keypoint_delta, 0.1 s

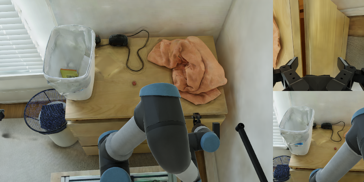R 280 1370 509, -4 83 55, 3 55 -83, 85. Camera 1357, 0 89 46, 100 0 0

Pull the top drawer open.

R501516487502497500503496510
